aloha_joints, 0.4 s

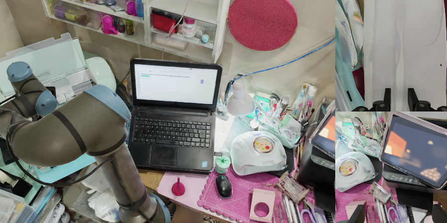R joints -73 -55 -112 -77 84 16, 377 -339 422, 47 0 -88, -2 -100 -1, 87. L joints -30 -109 -101 -51 91 120, 425 740 132, 6 9 -99, -86 -49 -10, 26. Camera -229 50 1174, 62 16 -77, 24 -97 0
[-0.532, -1.911, -1.767, -0.899, 1.581, 2.086, 0.29, -1.274, -0.957, -1.959, -1.346, 1.460, 0.282, 1.00]

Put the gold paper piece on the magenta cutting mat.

[-0.531, -1.890, -1.762, -0.926, 1.582, 2.090, 0.37, -1.274, -0.957, -1.959, -1.346, 1.460, 0.282, 1.00]
